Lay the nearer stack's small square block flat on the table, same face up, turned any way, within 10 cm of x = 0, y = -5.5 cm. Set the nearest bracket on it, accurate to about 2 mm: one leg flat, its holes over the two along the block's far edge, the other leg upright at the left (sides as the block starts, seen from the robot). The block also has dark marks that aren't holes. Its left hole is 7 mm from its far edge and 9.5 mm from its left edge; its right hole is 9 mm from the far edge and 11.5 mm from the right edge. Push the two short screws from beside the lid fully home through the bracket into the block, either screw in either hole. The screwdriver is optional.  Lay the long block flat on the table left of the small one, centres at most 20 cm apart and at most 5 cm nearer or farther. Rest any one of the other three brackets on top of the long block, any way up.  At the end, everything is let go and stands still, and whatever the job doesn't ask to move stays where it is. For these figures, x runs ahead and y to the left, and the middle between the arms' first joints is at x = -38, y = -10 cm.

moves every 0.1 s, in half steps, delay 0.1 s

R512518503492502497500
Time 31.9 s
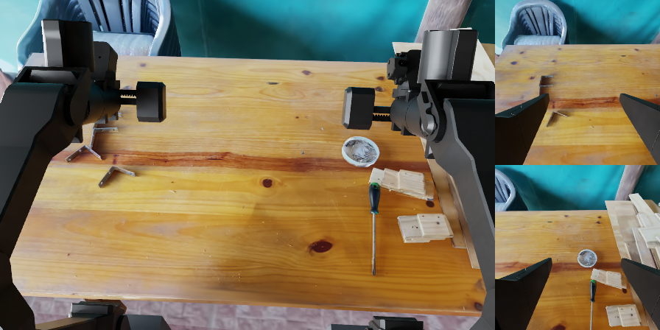C554 R559615363505564577600501493087 L443618371503564577600501495086

R546566505473504490500
R590626497449506486500
R623674475427504487500
R630694440415502496500
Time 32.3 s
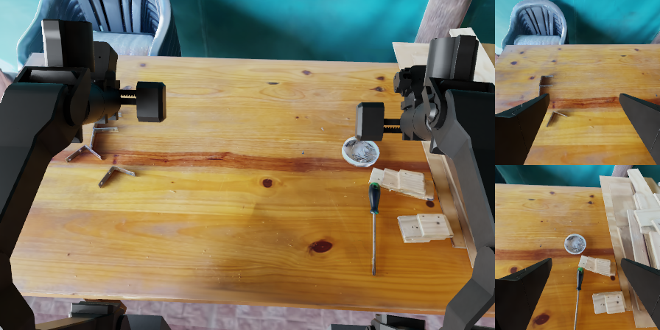C554 R571632362512580559599492491087 L443618371503564577600501495086

R618686409416498508500
R593660395427496517500
R561620403443496522500
R531572434465498519500
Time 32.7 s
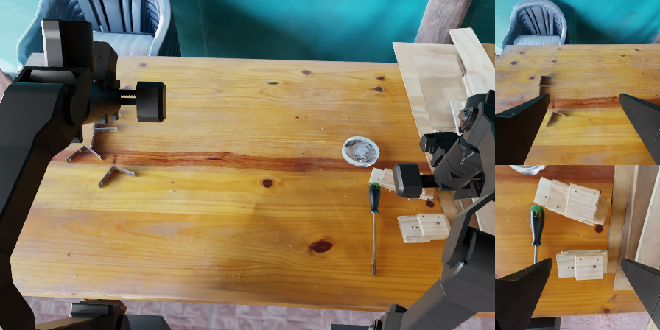C554 R593666345505599509600495497087 L443618371503564577600501495086

R512526473486500507500
R500506496
hold
hold
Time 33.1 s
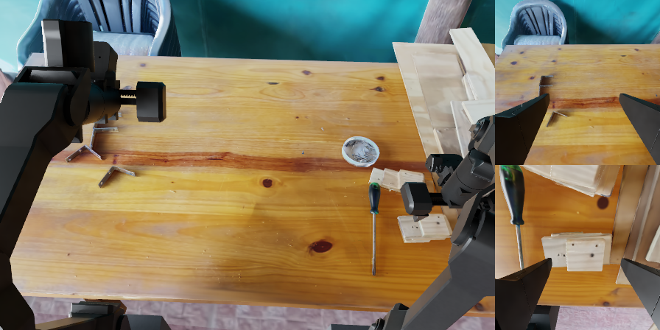C554 R595673339500600498600500498087 L443618371503564577600501495086

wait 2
R502510502
R500534500
R500542498
R498524498
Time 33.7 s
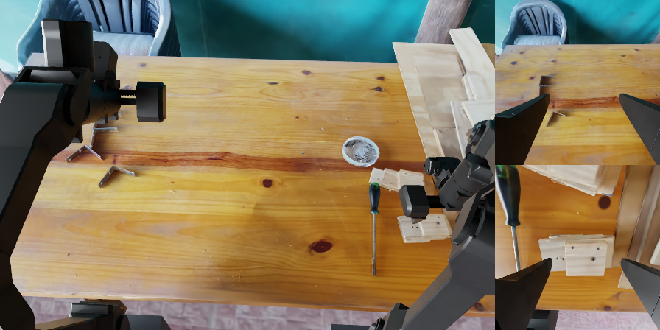C554 R595676339500600499600500497087 L443618371503564577600501495086

R500504500
hold
hold
hold
R500500502500500500460
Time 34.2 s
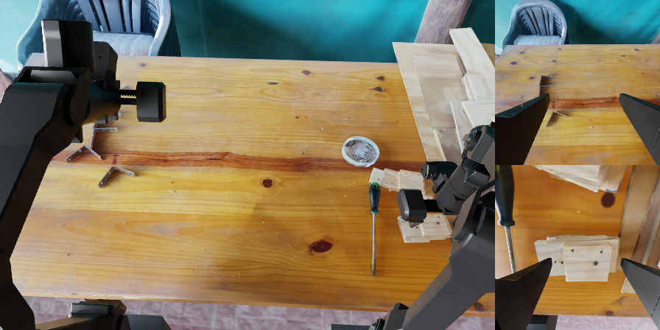C554 R595678339500600499600500497087 L443618371503564577600501495086

R500500502500500500460
R500500500500500500471
R500500500500500500492
R500502500500500502494
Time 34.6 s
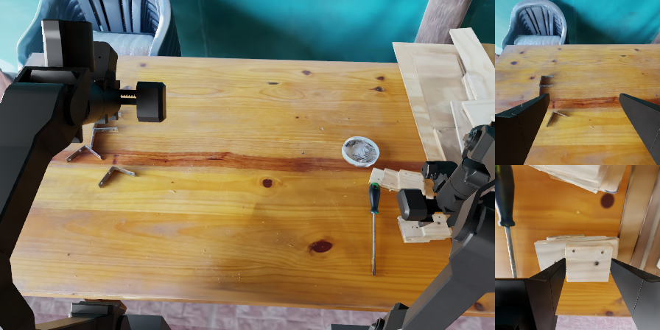C554 R595678339500600499600500497050 L443618371503564577600501495086

R500502500500500502494
R500500500500500500494
R500492500500500500504
R500484498
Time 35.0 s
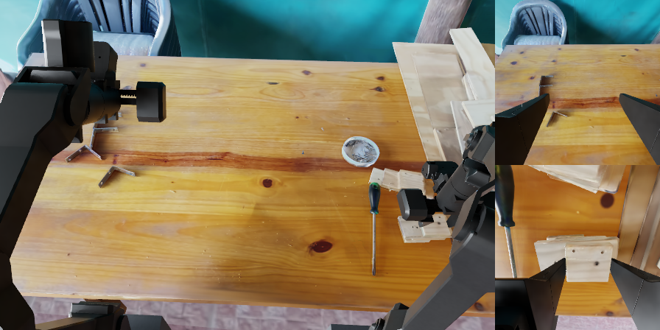C554 R595678339499600499600500497050 L443618371503564577600501495086

R500478500500514500500
R500476502502530500500
R500484502502554500500
R500492502502570500500
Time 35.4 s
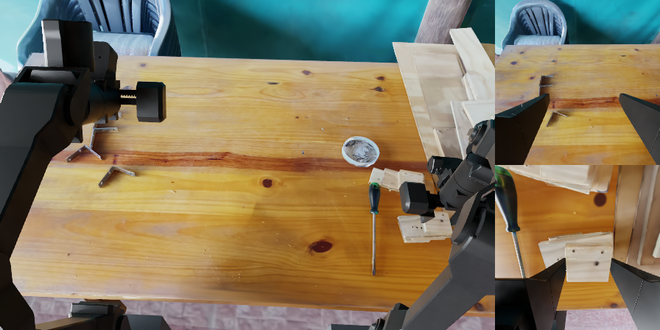C554 R595674339499600499599500483050 L443618371503564577600501495086

R500498500500548500500
R500498500500516500500
hold
hold
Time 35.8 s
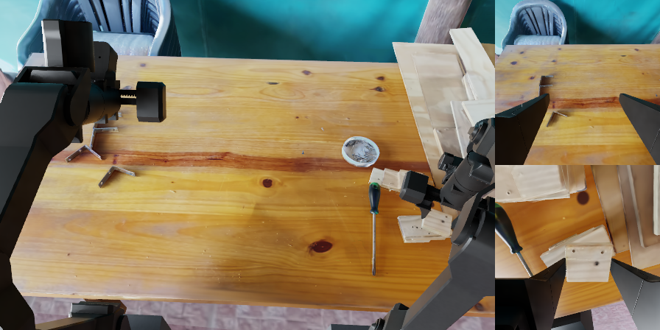C554 R595674339500600499591500458050 L443618371503564577600501495086

hold
hold
R496500506
R487502519
R471502538500502500500
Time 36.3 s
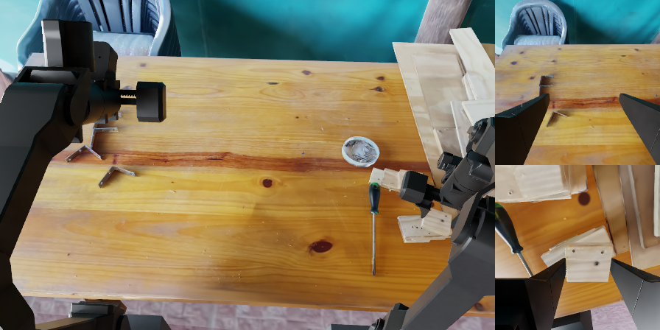C554 R595674340500600499591500459050 L443618371503564577600501495086

R452504556
R433504567502504502500
R413506577
R393510578500504502500
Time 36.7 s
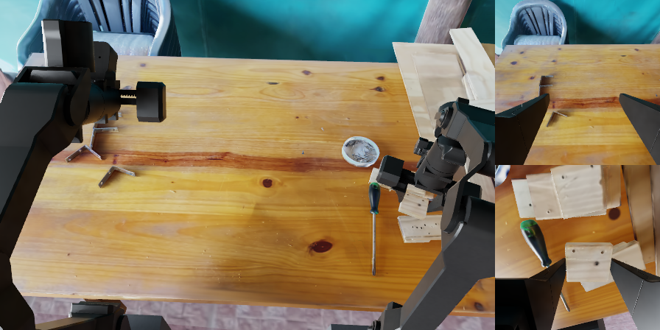C554 R584675351500600499590500457050 L443618371503564577600501495086

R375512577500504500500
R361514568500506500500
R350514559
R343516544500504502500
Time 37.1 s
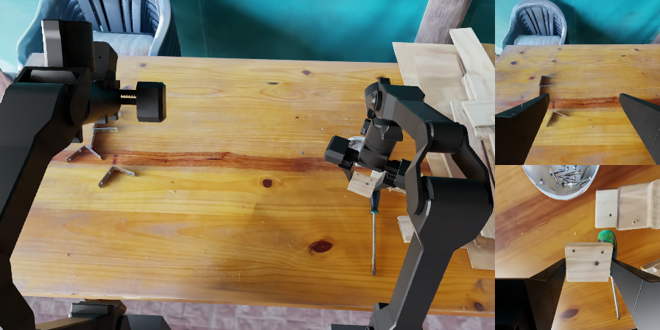C554 R559678365500600499589499454046 L443618371503564577600501495086

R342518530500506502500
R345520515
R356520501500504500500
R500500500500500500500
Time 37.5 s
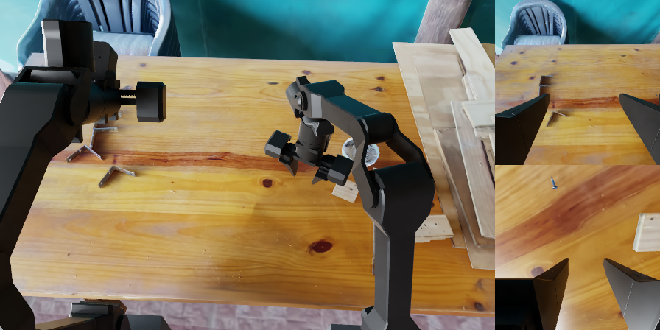C554 R527682370500600499587499451043 L443618371503564577600501495086

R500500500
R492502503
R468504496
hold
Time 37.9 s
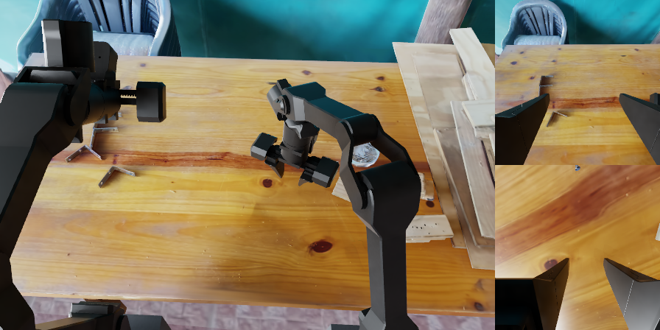C554 R523682370500600499588499452043 L443618371503564577600501495086

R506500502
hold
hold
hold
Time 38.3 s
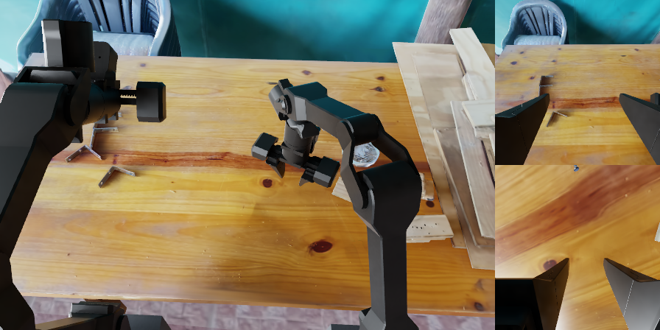C554 R524682370501600499588499452043 L443618371503564577600501495086

hold
R500498500500500500527
R500498500500500500527
R500500500500500500514
hold
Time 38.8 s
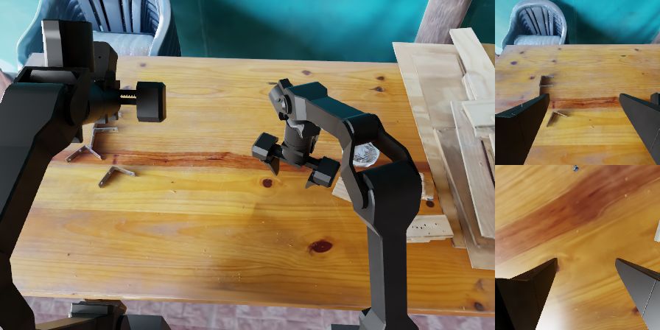C554 R524682370501600499588499452072 L443618371503564577600501495086

hold
hold
hold
R520500501
R570496501
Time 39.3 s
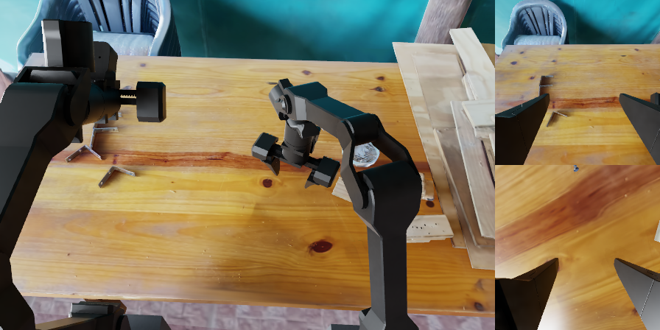C554 R524682370501600499587499452070 L443618371503564577600501495086

R626494495500496500500
R655494483500494500500
R640494474500494500500
R594496475
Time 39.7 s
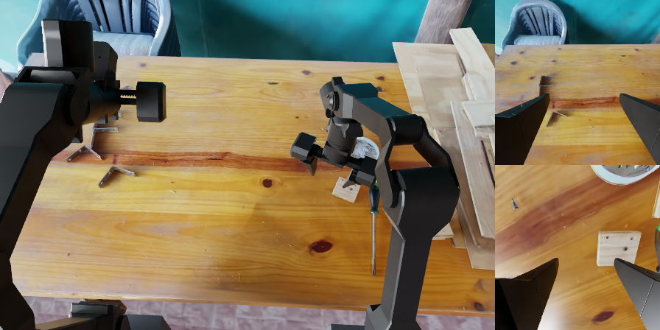C554 R549681368500600499589500454070 L443618371503564577600501495086

R539498487
R506500496
hold
hold
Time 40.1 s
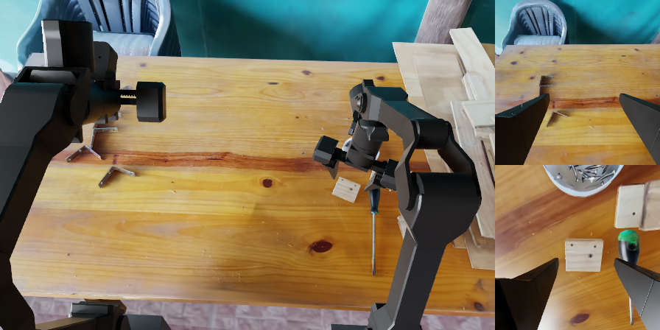C554 R557680366500600499589500455070 L443618371503564577600501495086

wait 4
R500514500
R496538500500502500500
R496544500
R496526500
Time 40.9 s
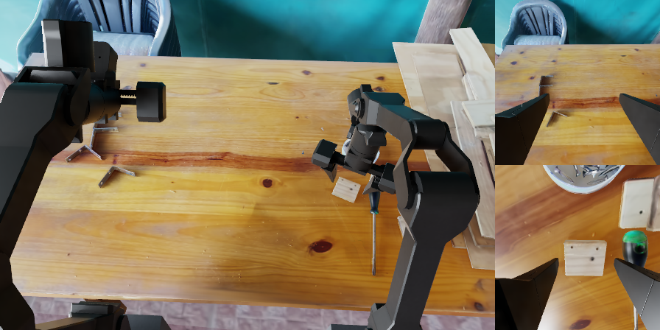C554 R556684366500600499589500454070 L443618371503564577600501495086

R500506502
R500500500
hold
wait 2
R500500500500502500473
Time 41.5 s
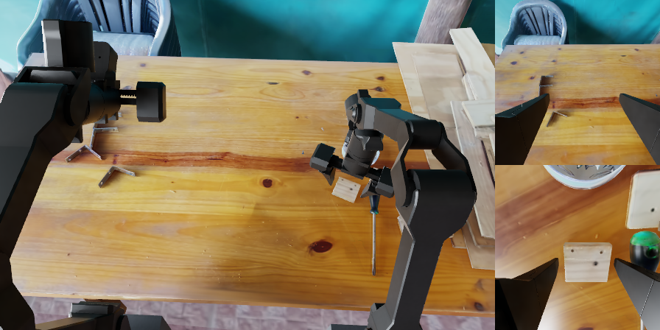C554 R556686366500600499589500454070 L443618371503564577600501495086

R500500500500502500473
R500500500500500500487
R500500500500500500494
R500500500500500500494
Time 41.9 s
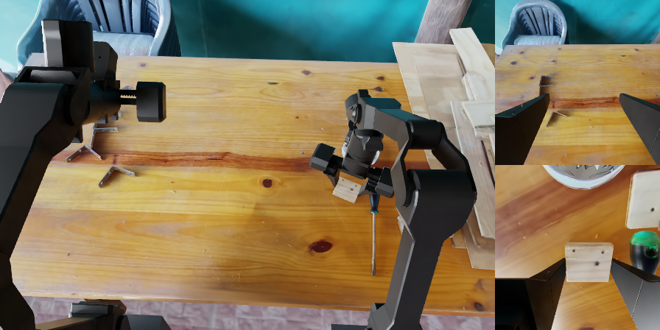C554 R556686366500600499588500453049 L443618371503564577600501495086

R500500500500500500494
R500492500500500500504
R500484500
R500476502
R500474500
R500484500
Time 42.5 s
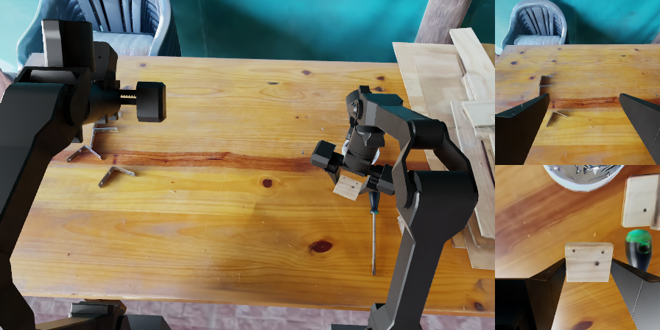C554 R556683366500600499588500453049 L443618371503564577600501495086

R500496500
hold
hold
R488500505
R455500513
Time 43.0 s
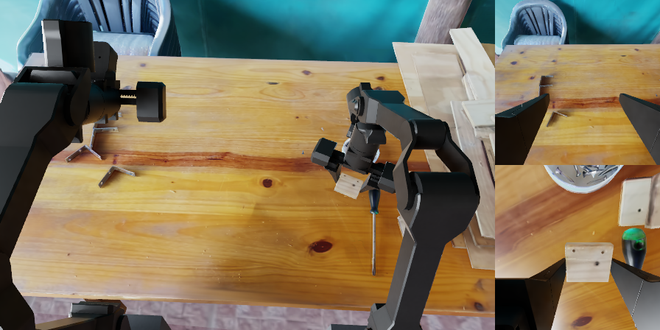C554 R556682366500600499588500453049 L443618371503564577600501495086

R408500525502502500500
R370502526500504500500
R347506517500504502500
R342506504500504502500
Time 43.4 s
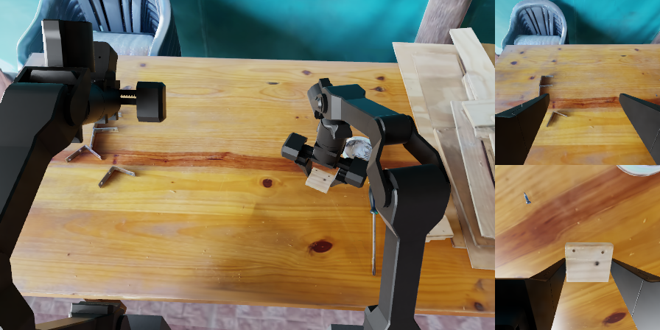C554 R536682370500600500588500452049 L443618371503564577600501495086

R351506491
R377506485500504500500
R423504488
R469502494
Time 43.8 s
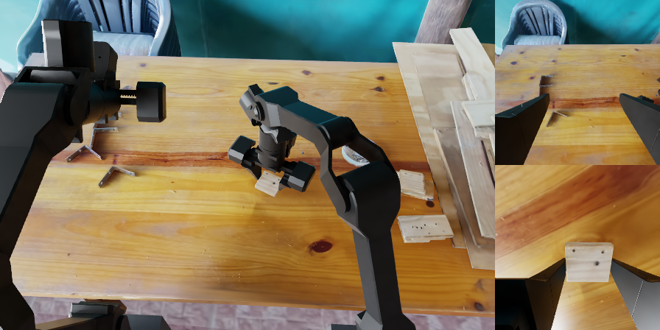C554 R509684368500600500587500450049 L443618371503564577600501495086

R494500500
hold
hold
hold
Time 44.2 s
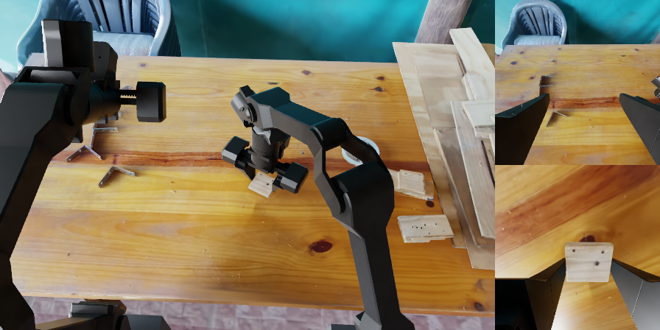C554 R507684368500600500586500449049 L443618371503564577600501495086

hold
R500504500
R500508500
R500510498
R500510498
R500510500
R500510500
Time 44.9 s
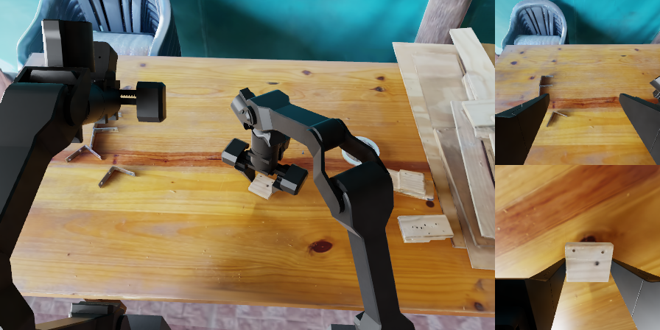C554 R507685368500600500586500449049 L443618371503564577600501495086

R500508500
R500504498
hold
hold
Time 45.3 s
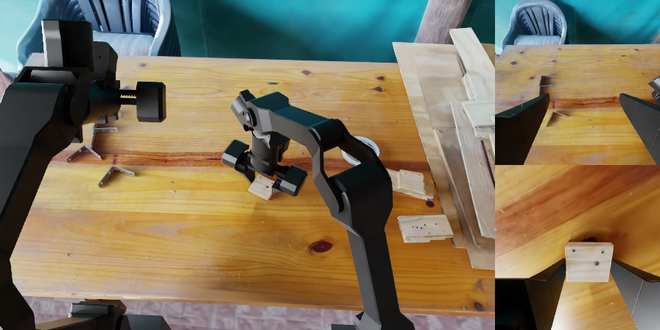C554 R507686368500600500586500449049 L443618371503564577600501495086

hold
R500502498498500500519
R500502500500500500519
R500488502500500500512
R500476500
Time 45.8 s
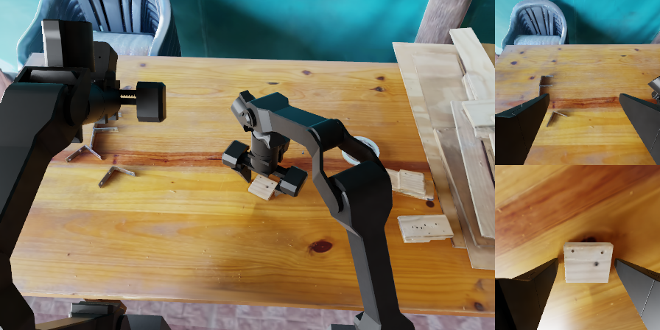C554 R507687368500600500586500449070 L443618371503564577600501495086

R498476502
R500482500
R500484502
R500490500
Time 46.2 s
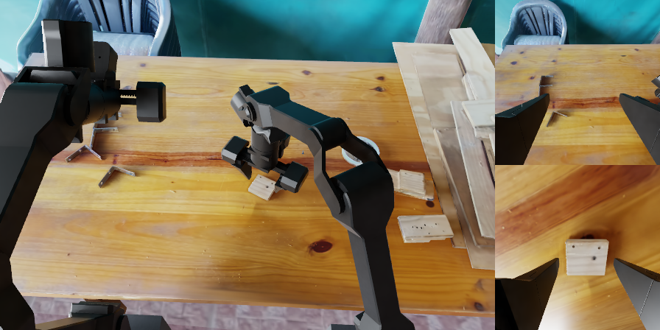C554 R507683368500600499586499449069 L443618371503564577600501495086

R500496502
hold
hold
R510496503500504500500
R541494509500512500500
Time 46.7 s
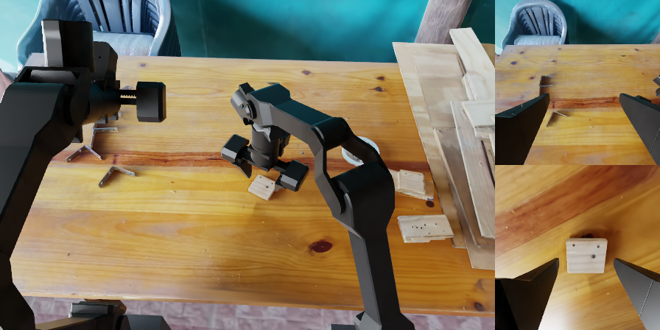C554 R508682368500600499586499449069 L443618371503564577600501495086

R583490514500524502500
R623486513500534500500
R653484505500542500500
R672484489500548500500
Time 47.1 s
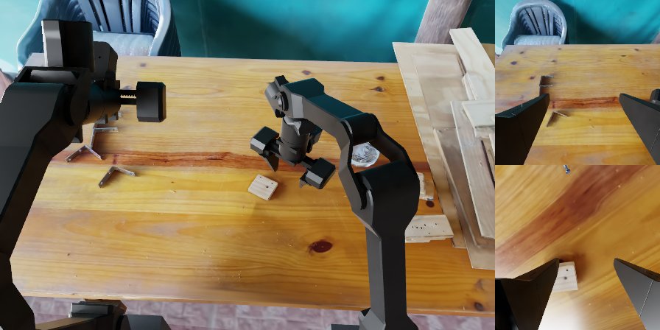C554 R526680370500600499576500435069 L443618371503564577600501495086

R682486469500552500500
R681486451500556500500
R673488431500556500500
R656490416500554500500
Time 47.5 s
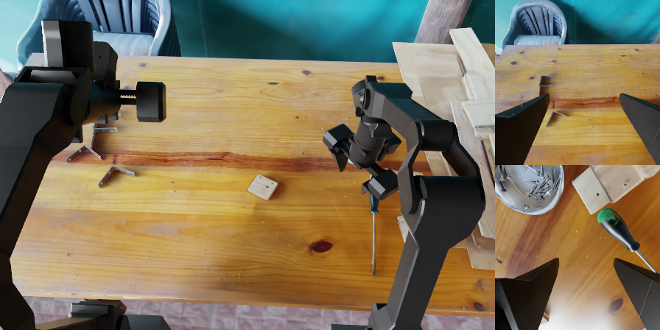C554 R562676363500600499547500412069 L443618371503564577600501495086

R634494410500552500500
R606496412500546500500
R582498420500538500500
R556498438502528500500
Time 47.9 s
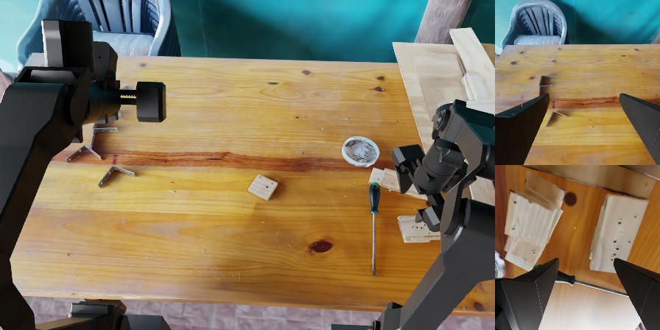C554 R587675346500600500514500401069 L443618371503564577600501495086

R531500462500516500500
R511500485500506500500
hold
hold
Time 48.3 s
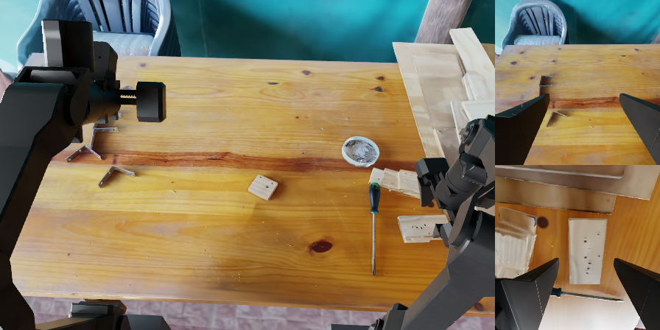C554 R593675339500600500504500400069 L443618371503564577600501495086

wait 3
R500514500
R500538498
R500544498500502500500
R500526498
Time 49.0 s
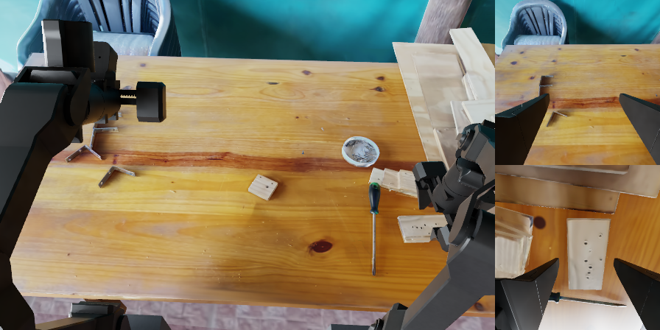C554 R592679339500600500504500400069 L443618371503564577600501495086

R500506500
hold
hold
hold
R500500500500500500471
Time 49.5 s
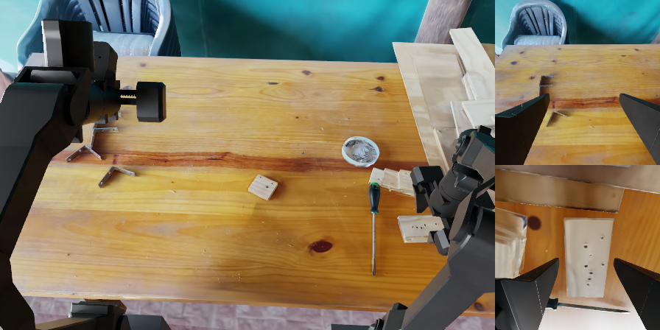C554 R592681339500600500504500400069 L443618371503564577600501495086

R500500502500500500471
R500500500500500500486
R500498502500500500494
R500498502500500500494
